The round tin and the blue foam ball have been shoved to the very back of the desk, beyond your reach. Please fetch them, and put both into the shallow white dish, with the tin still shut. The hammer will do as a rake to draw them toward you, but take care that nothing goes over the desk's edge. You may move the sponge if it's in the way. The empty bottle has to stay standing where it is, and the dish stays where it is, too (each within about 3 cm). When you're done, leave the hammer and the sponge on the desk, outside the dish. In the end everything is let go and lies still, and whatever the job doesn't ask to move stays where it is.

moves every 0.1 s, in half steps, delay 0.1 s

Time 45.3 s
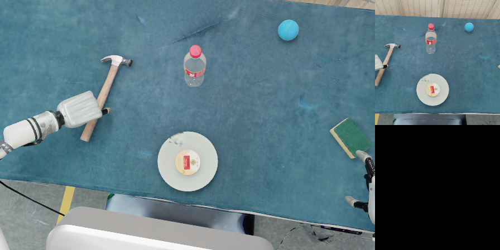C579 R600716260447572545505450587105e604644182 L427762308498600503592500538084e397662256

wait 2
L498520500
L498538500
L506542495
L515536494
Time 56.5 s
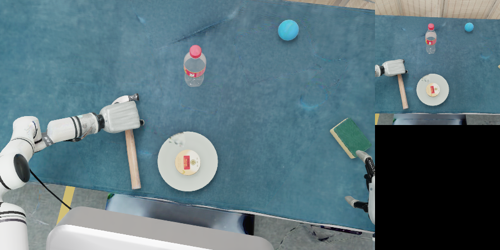C579 R600716260447572545505450587105e604644182 L453773304500600503599500516021e411670260

L500500500500500500483
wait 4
L506474499
L512448497
L533432504
L547432509
L572448498
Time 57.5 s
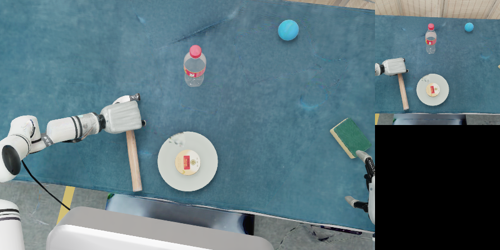C579 R600716260447572545505450587105e604644182 L456765302498600502599501516021e411662263

L590458494
L607472488
L613482487
L619490483500502498490
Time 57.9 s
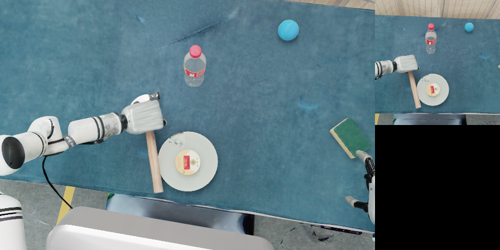C579 R600716260447572545505450587105e604644182 L473759301498600503599501517021e417654266

L622492478
L625494480
L624494478500504496490
L622494478
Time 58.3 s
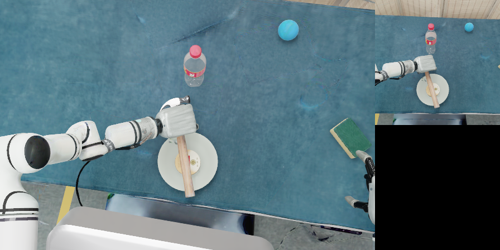C579 R600716260447572545505450587105e604644182 L496759298498600503599501516021e429655267

L623494480
L621498480
L621500480
L609510482
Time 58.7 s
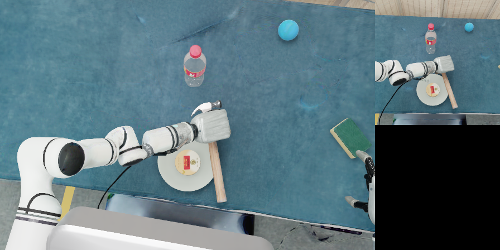C579 R600716260447572545505450587105e604644182 L519759294499600503599501516021e443659265

L599518483
L575534485
L557542489
L534542494
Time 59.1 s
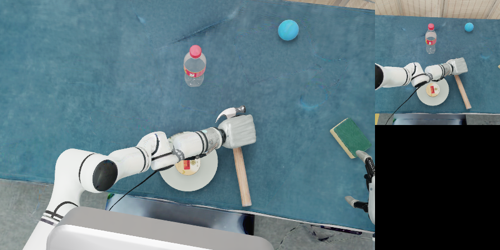C579 R600716260447572545505450587105e604644182 L537766291499600502599500516021e456669259

L520536498
L508530501
L508522501
L506510501
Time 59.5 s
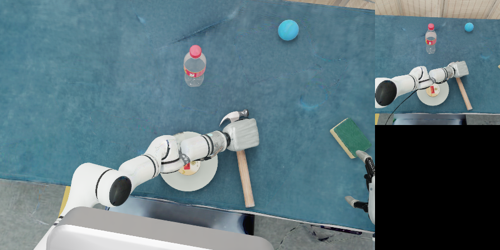C579 R600716260447572545505450587105e604644182 L539772291499600502599501515021e460676254

L504500502
hold
hold
R500500500500500500460 L502492500500502500529
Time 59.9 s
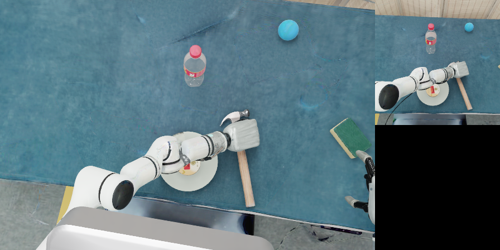C579 R600716260447572545505450587105e604645182 L539773291500600504599500515022e460677253

R500500500500500500460 L502486500500502500529
R471522493506486479468 L498458502500500500520
R444542484511470458484 L494432501498498498506
R425554478513464458494 L472424505496494496500
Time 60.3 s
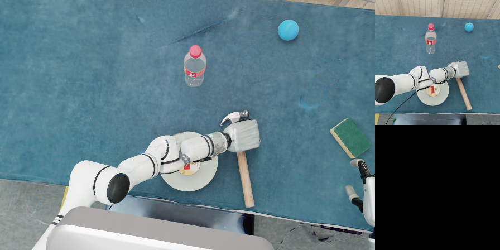C579 R597719259454577543492448585051e603649182 L539768290499600505599501513040e458672256

R427552480513466456500 L449432510498490498500
R425552480513466456500 L419444513496486498500
R428550482513464458500 L399450517498486498500
R428550482513464456500 L382458523500484500500
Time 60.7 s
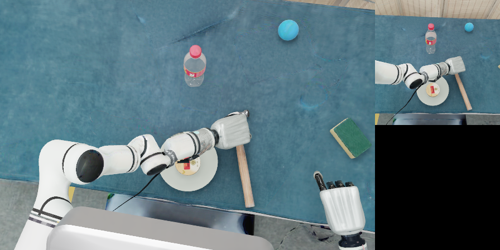C579 R583730255472586542454450573048e602663182 L527756291499600503598500519040e448657264

R426550482513464456500 L380458524500482500500
R425552480513464456500 L378460524500480500500
R427552480513464456500 L378460524500482500500
R427554480511464456500 L376466524500480500500
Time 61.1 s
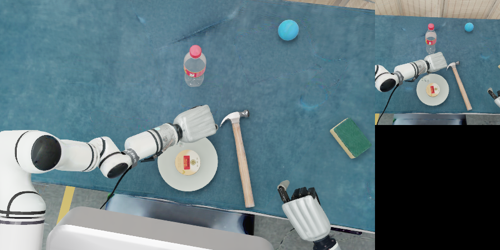C579 R569740251492588547422465552048e599672185 L503748295499600503596500530040e432646267

R427552480511466454500 L372472527500478500500
R431552482509468459500 L372480525500478500500
R433554481508470465500 L370484527500476500500
R448554486507478475500 L370486527500474500500
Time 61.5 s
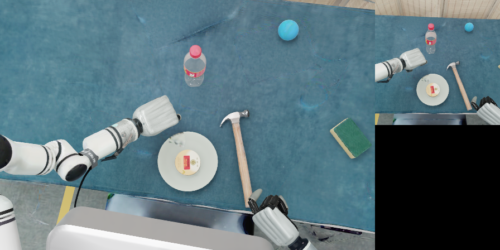C579 R553752248510582556404493527048e596678188 L474743300499600502589500545040e413639264

R458556487502486484500 L370488527502474502500
R469552491501494492500 L370488525502476502500
R475550493 L372488523500476500500
R485528496 L370488527500476502500
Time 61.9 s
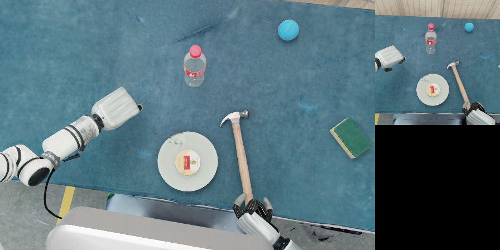C579 R547762246513581558402500521048e592684189 L452741303499600502582500558040e402636259

R494506499 L372488527502476504500
L421492517502486504500
L473496507
hold
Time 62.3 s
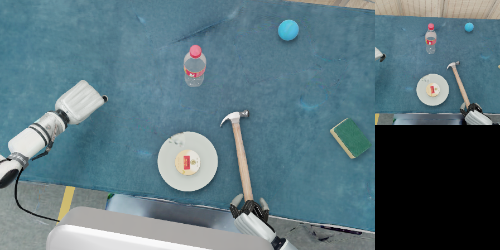C579 R546764246512581558402500521048e590687189 L433740307497600502574501568040e394633254

hold
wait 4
R498506498
R498512498
R496514498
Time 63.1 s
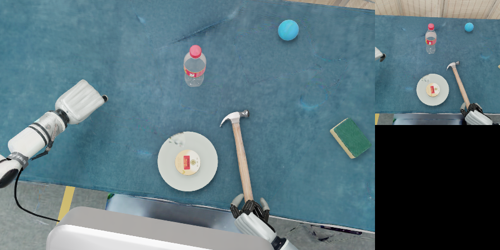C579 R546765246512581558402500521048e590688189 L433739307497600502574501568040e394633254

R498512498
R496512498
R496512498
R496512498
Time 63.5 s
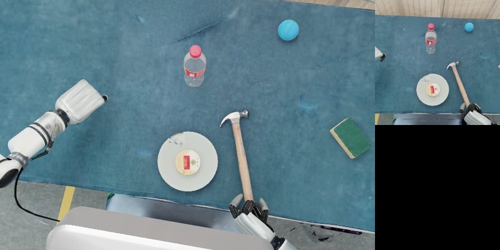C579 R546768245512581558402500521048e587690189 L433739307497600502574501568040e394633254

R498514498
R498512498
R498510498
R498510500
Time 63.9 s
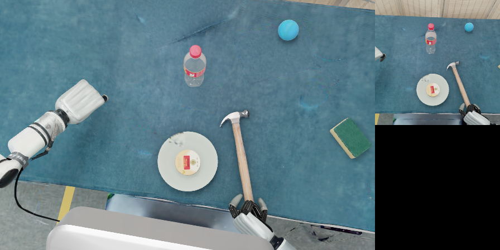C579 R546770245512581557402500521047e584693189 L433739307497600502574501568040e394633254

R496508500
R496506498
R498506498
R498508500
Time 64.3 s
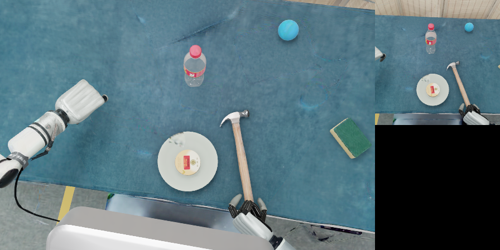C579 R546772245512581558402500521047e582695188 L433739307497600502574501568040e394633254

R498506500
R498506498
R498506498
R498506500
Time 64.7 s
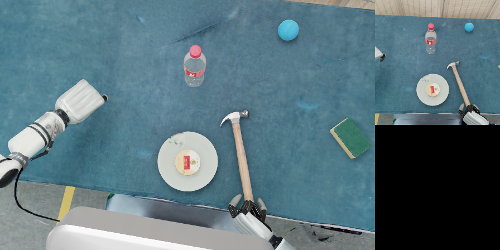C579 R546773245512581558402500520047e580697188 L433739307497600502574501568040e394633254

R498506500
R500500500
hold
hold
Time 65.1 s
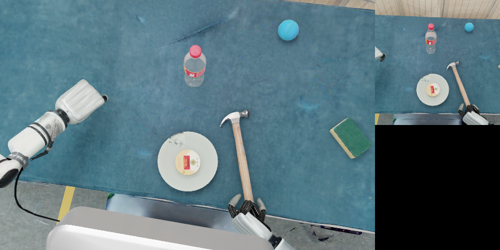C579 R546773245512581558402500521047e579698188 L433739307497600502574501568040e394633254

hold
hold
R500500500502500500460
R500498500502500500460
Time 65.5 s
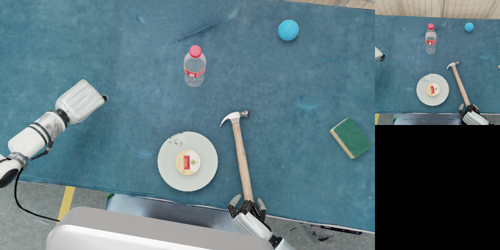C579 R546773245512581558402500521038e579698188 L433739307497600502574501568040e394633254

R498498500500500500476
R500498500500500500475
R502500502500500500475
hold
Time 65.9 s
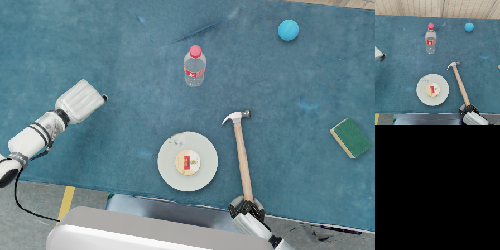C579 R546773245512581558402500520029e579698188 L433739307497600502574501568040e394633254

hold
hold
R505480509490504499490
R501462512486506500490
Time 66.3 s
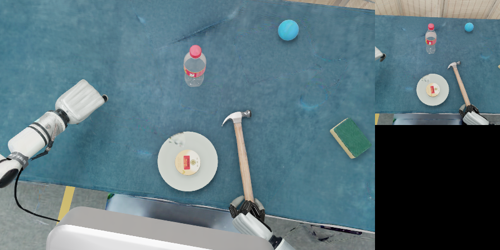C579 R545773245512582557402500521029e581695189 L433739307497600502574501568040e394633254

R512438521475508497490
R520436536473512497490
R534440551475514495490
R543460556483514496490
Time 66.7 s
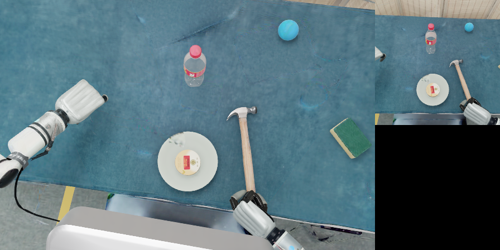C579 R547760252517591539404506528029e597674195 L433739307497600502574501568040e394633254

R547474559490512497490
R551484561494512499490
R552484565496512498490
R554486566498512498490
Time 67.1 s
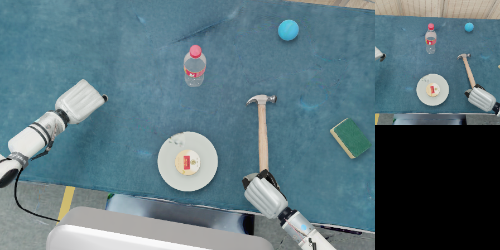C579 R557756264520593531407508536028e600664201 L433739307497600502574501568040e394633254

R554486568498514498490
R554486568498514498490
R554486568496512498490
R554486568496512498490
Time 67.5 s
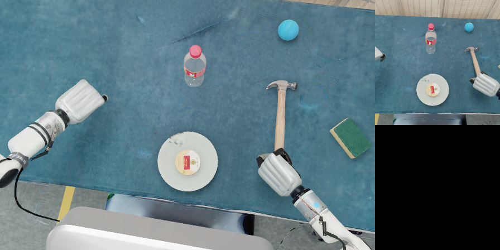C579 R566754275522594526411509544028e600661206 L433739307497600502574501568040e394633254

R554484568498512498490
R552484565498512498490
R549486563498510498490
R541488556500508498490
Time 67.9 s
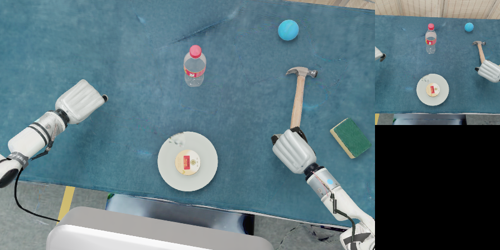C579 R576752288524595521415510552028e599658212 L433739307497600502574501568040e394633254

R533490547500508498490
R515494524
R507496509
hold
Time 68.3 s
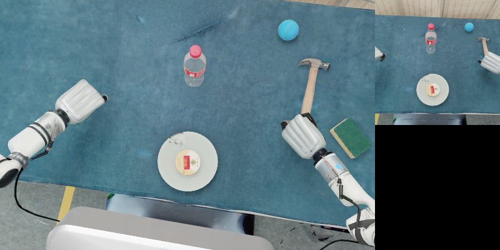C579 R582750296525595519417511555028e597658216 L433739307497600502574501568040e394633254

hold
R494498551500506500490
R485498602500512500490
R478494621502514500490
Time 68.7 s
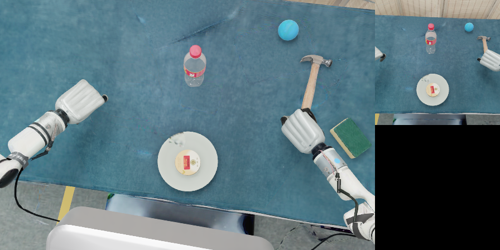C579 R582751302526595517419511558028e595659219 L433739307497600502574501568040e394633254

R474498612502514500490
R476500593500510500490
R477498579500504500490
R478498557
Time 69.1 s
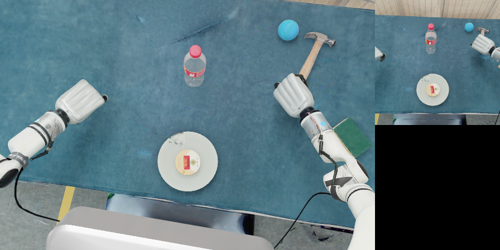C579 R578750324527595515425511565027e586663230 L433739307497600502574501568040e394633254

R476502541
R475504529500494500490
R474502521500494498490
R471500511500494498490
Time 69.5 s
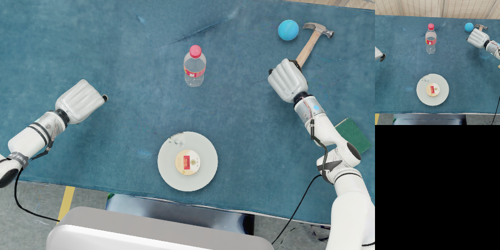C579 R574750332527595516424510565027e579667235 L433739307497600502574501568041e394633254

R468500506
R469500495
R468500487500498502490
R474498483500498502490
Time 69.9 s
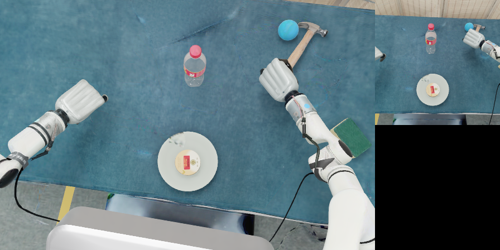C579 R568750333527595516423511563027e578666236 L433739307497600502574501568041e394633254

R478498480
R481498476500494502490
R487498473500490502490
R494500466500484500490
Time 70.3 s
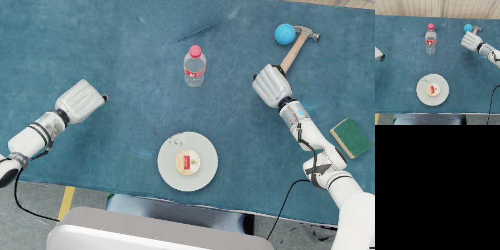C579 R563750328526595517421511560027e581664234 L433739307497600502574501568041e394633254

R496500464500482500490
R500500462502480498490
R498498462500480498490
R500498464500480498490
